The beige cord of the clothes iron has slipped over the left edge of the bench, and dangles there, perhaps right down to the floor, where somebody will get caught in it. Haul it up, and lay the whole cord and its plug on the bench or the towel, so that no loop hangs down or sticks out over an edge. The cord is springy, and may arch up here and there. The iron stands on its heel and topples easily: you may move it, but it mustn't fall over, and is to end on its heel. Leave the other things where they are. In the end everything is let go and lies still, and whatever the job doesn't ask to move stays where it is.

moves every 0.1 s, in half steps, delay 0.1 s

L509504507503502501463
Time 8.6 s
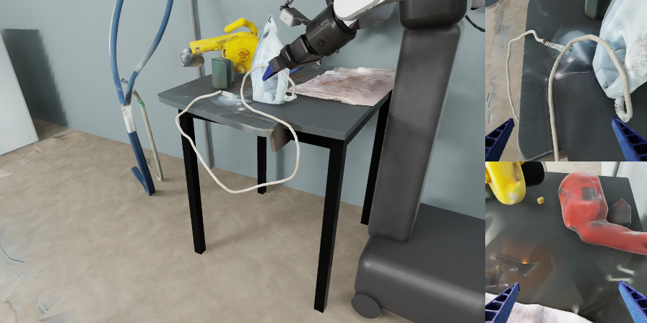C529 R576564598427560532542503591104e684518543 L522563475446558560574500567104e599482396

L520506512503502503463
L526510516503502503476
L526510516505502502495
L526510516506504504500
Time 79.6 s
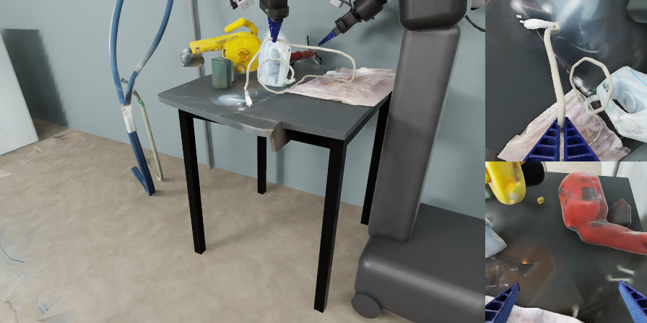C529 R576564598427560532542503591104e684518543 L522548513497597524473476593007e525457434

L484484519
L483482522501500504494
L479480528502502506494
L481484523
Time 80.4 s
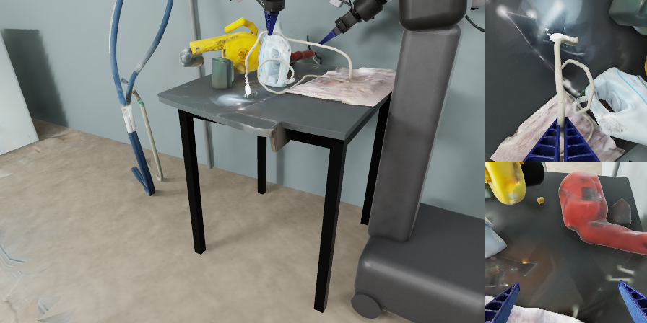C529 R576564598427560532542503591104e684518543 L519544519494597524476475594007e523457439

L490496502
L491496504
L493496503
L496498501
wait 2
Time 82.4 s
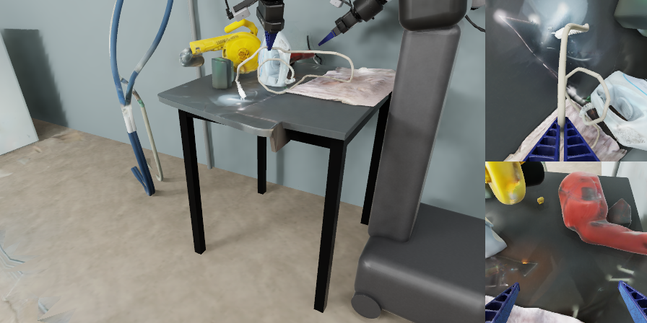C529 R576564598427560532542503591104e684518543 L519555513493593535478464591007e527458429

L508530477504502499494
L507532475504502499494
L506530478504502500494
L506530476504500500494
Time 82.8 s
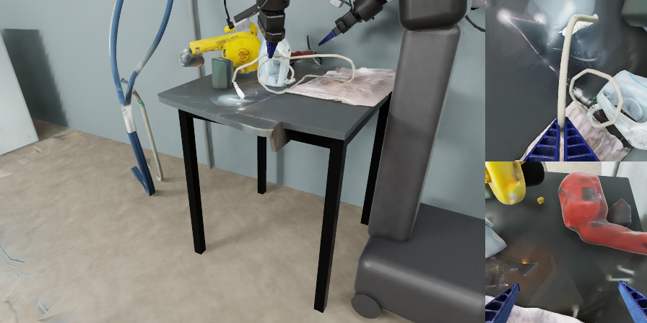C529 R576564598427560532542503591104e684518543 L519560509493592539480460589007e529459426

L506530478504500499494
L506530476504500499494
L506530476504502499494
L507532475504502499494
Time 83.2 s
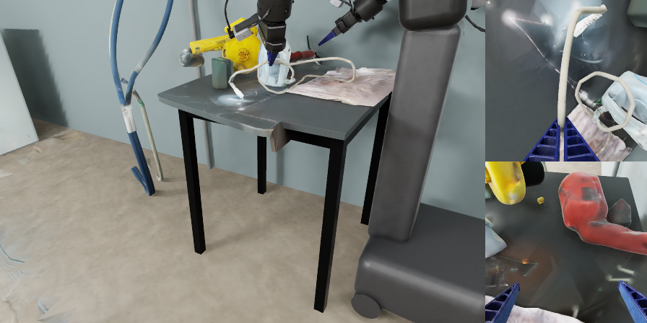C529 R576564598427560532542503591104e684518543 L519564506493590544481456588007e531460423

L506530476504500499494
L506530476504502499494
L506530476504502499494
L506530476504500499494
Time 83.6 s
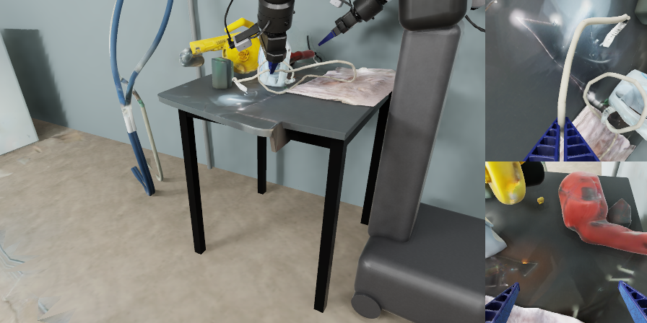C529 R576564598427560532542503591104e684518543 L520569503494588547482452586007e532462422

L506530478504500499494e510518487
L507530480504502500494e509518490
L506528483506500500494
L507530480504502499494
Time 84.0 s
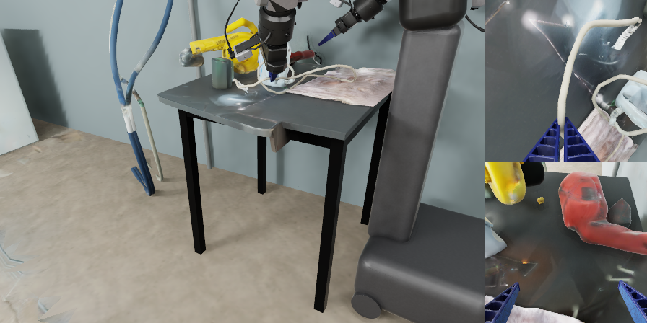C529 R576564598427560532542503591104e684518543 L520574500493586551483448584007e533464420

L508532477504502499494
L505528481
L507526480504500499494
L507524484
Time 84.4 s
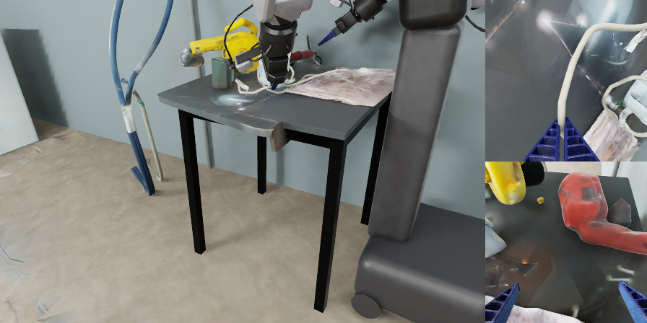C529 R576564598427560532542503591104e684518543 L521579496494584554484445582007e533466420

L506524483504502499494
L505520485
L505520485505502496494
L503516490505502496494e540546465
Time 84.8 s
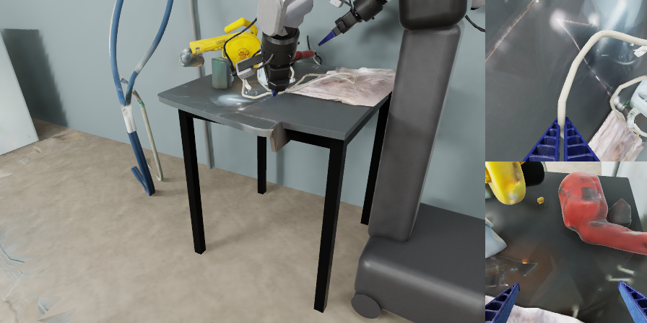C529 R576564598427560532542503591104e684518543 L521583493494583556486444582007e535469418

L502514488506498498494
L502512488
L505512491
L502510495502500499494
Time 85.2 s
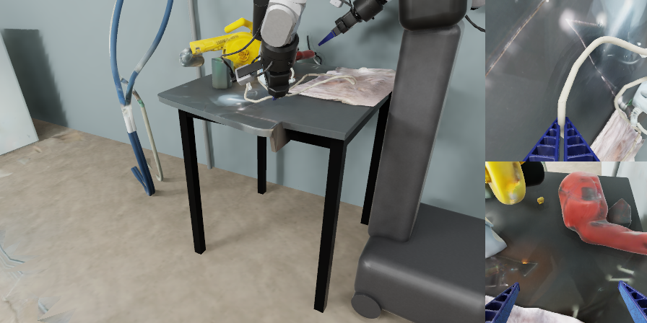C529 R576564598427560532542503591104e684518543 L521585492494581558485442580007e541476414

L504510494
L503512492
L504510494502500499494
L504510494
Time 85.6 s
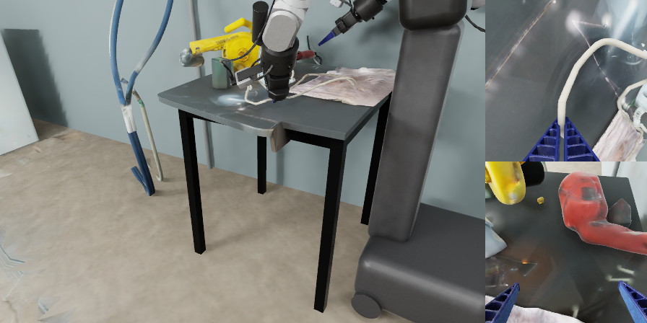C529 R576564598427560532542503591104e684518543 L521587491494580559486441579007e543478413

L506512493502500499494
L504510494
L506510493503500497494
L504510494
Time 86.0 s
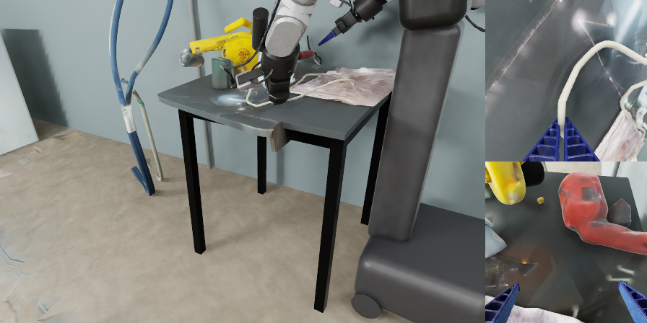C529 R576564598427560532542503591104e684518543 L521588490494579560486439578007e545481412

L503512492
L502508495502500499494
L503506497
L504504499
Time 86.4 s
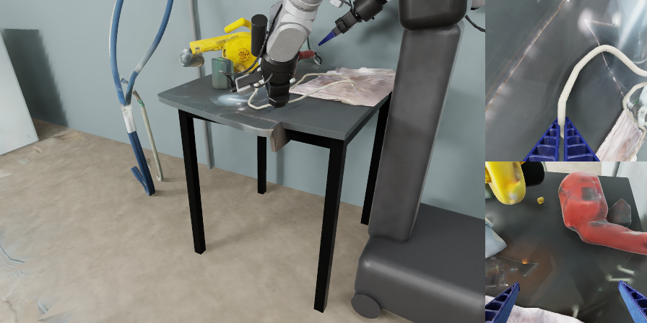C529 R576564598427560532542503591104e684518543 L521590489495579562486438578007e547483411

L504502499
L504502499
L504502499
hold
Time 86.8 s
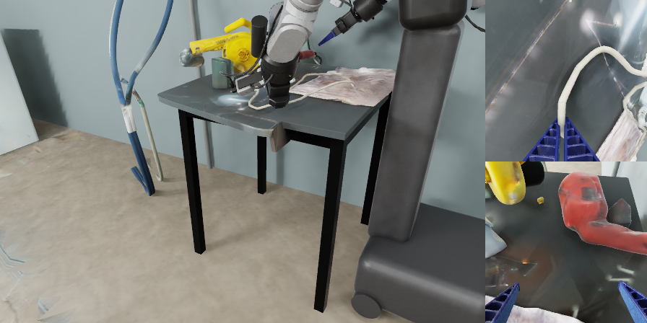C529 R576564598427560532542503591104e684518543 L522590489495579562486438577007e547483411

hold
hold
hold
hold
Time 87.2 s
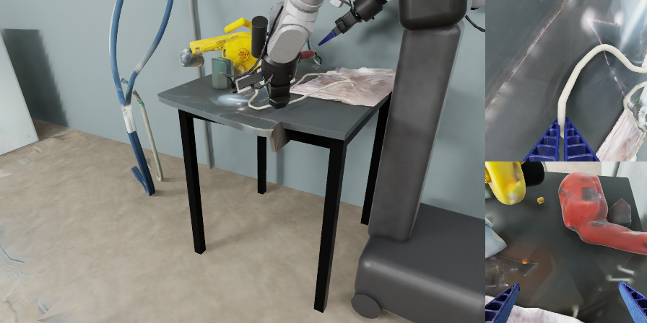C529 R576564598427560532542503591104e684518543 L522590489495579562486438577007e547483411

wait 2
L500500500500500500524
L500500500500500500524
L501500502500500500518
hold
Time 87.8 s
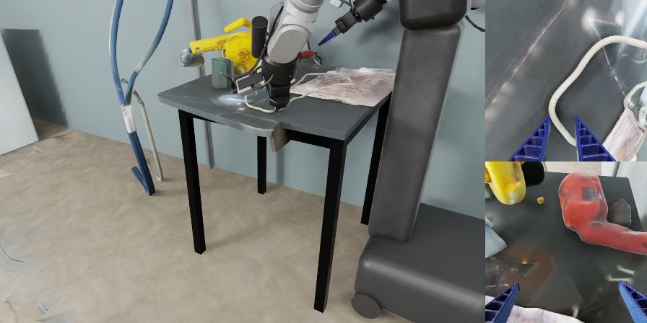C529 R576564598427560532542503591104e684518543 L522590488495579562486438577028e548483411

hold
hold
hold
L501490493
L500480485
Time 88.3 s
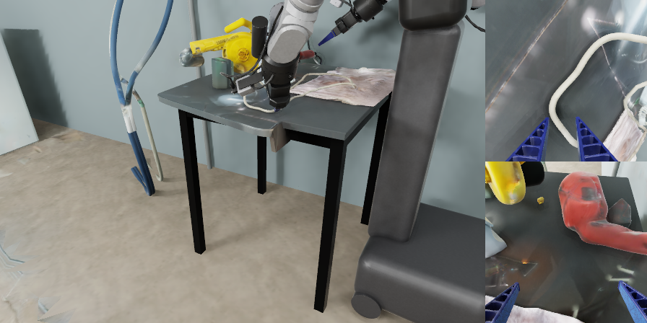C529 R576564598427560532542503591104e684518543 L522590489495579562486438577030e548483410

L498476479
L500476483
L501484487
L499482487
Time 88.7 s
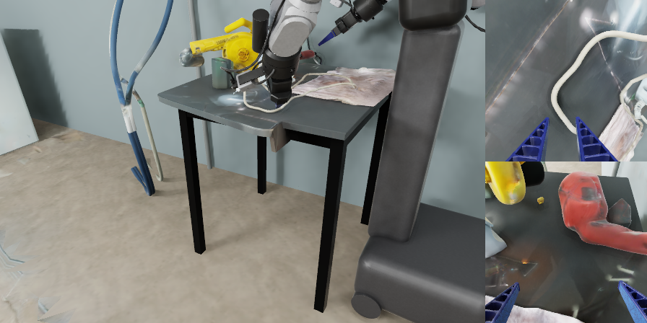C529 R576564598427560532542503591104e684518543 L522586485495579562486438577030e548479408

L500476485
L499472486
L500474485
L499478487
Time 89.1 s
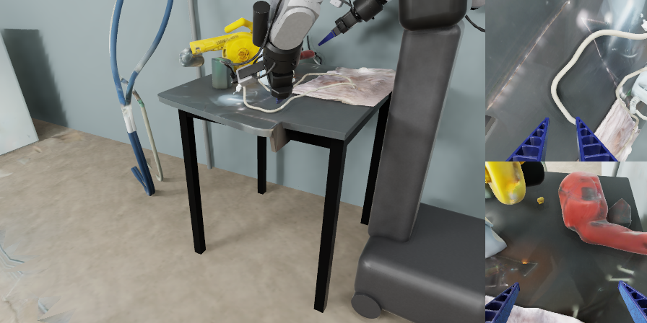C529 R576564598427560532542503591104e684518543 L523581482495579562486438577030e549474406

L499476487
L500472489503498497500
L498470490502496495500
L498472490502496495500
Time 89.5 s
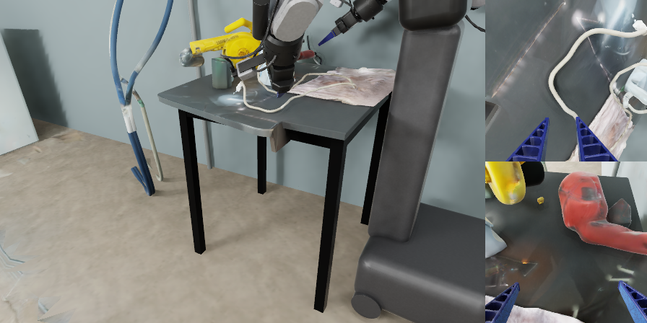C529 R576564598427560532542503591104e684518543 L523576480496578562484438577030e550470404

L499470492502496495500
L500472489501496493500
L500480494
L498480494503498497500
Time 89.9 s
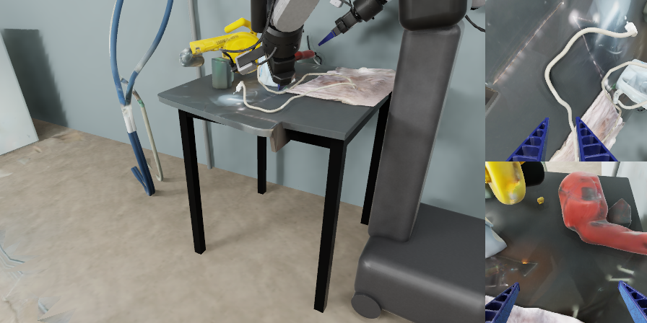C529 R576564598427560532542503591104e684518543 L523571478497577563479438575030e551465403

L500472494502498495500
L496470491502496495500
L498470494502496495500e507480495
L500472494502496495500
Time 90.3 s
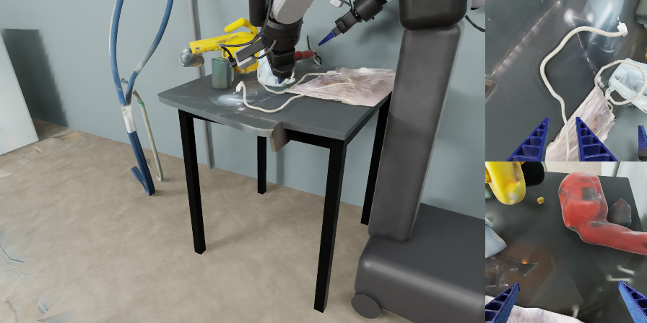C529 R576564598427560532542503591104e684518543 L523566477499576565474437573030e552461402

L498470494502498495500
L499470492502498495500
L498476494503498497500
L500476494502498495500
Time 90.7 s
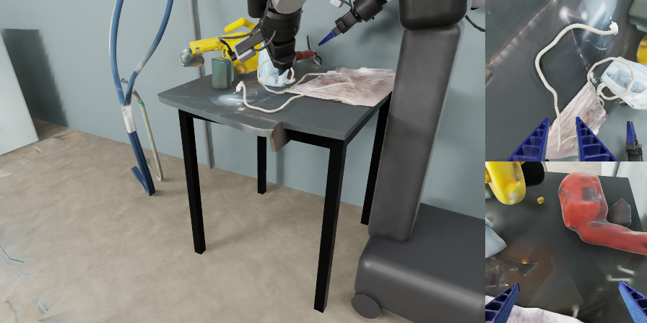C529 R576564598427560532542503591104e684518543 L522560476500575566470437571030e553457402

L500472494502496495500
L498470494502496495500
L501472493502498495500
L500472494502498495500
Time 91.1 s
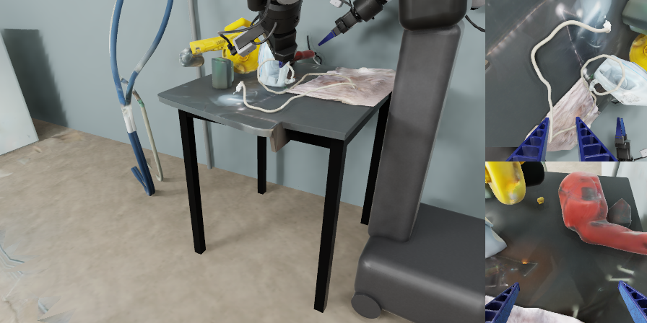C529 R576564598427560532542503591104e684518543 L522554475502573568465437569030e553453402

L500472494502496495500
L500470494502496495500
L500480496
L499480496502498495500e516504491
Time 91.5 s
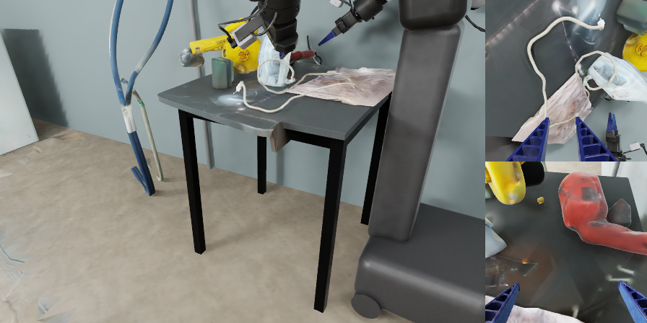C529 R576564598427560532542503591104e684518543 L522549474503572569462437568030e555449401

L500476496502496495500e519504488
L493470494503496497500
L499474496502498495500
L497488497
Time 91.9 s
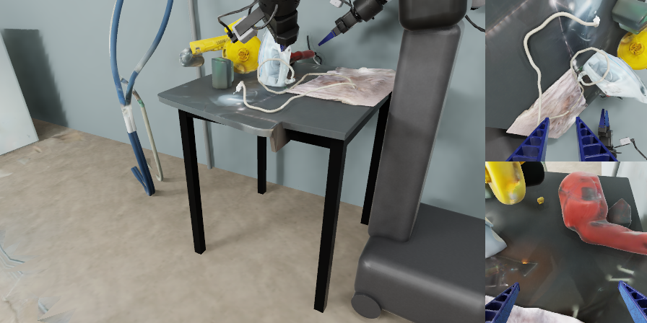C529 R576564598427560532542503591104e684518543 L523544473504571570458438566030e558449400

L497498497
L499500498
hold
hold
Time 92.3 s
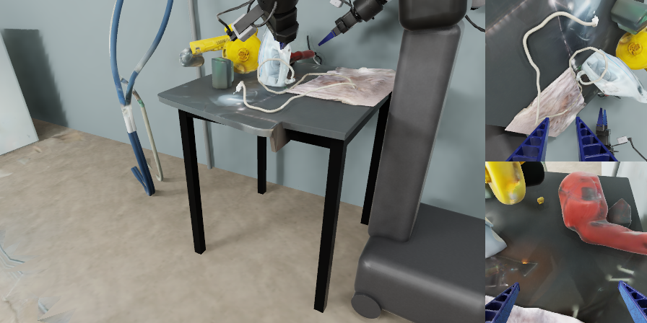C529 R576564598427560532542503591104e684518543 L522543472504571570457438565030e558448400

hold
hold
hold
hold
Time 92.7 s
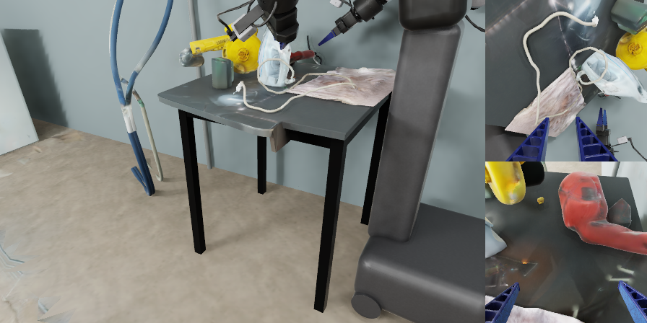C529 R576564598427560532542503591104e684518543 L522543472504571570457438565030e558448400

hold
hold
hold
hold
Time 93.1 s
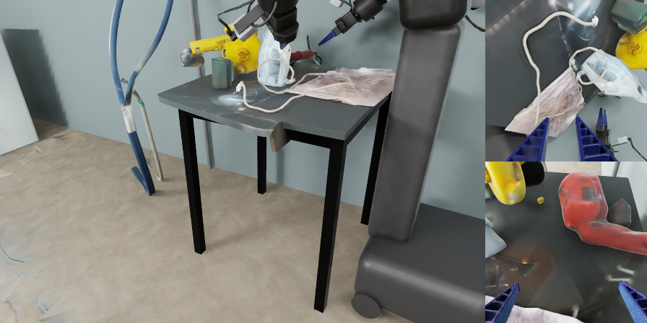C529 R576564598427560532542503591104e684518543 L522543472504571570457438565030e558448400

hold
hold
hold
hold
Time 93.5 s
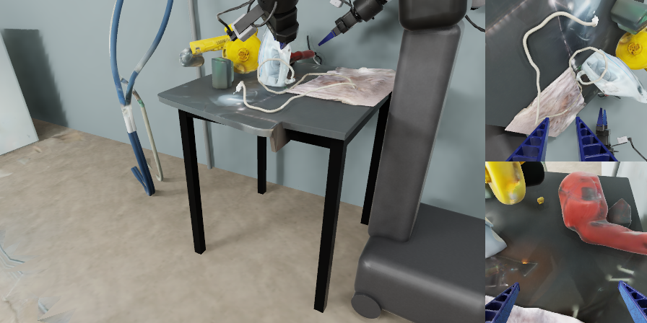C529 R576564598427560532542503591104e684518543 L522543472504571570457438565030e558448400

done
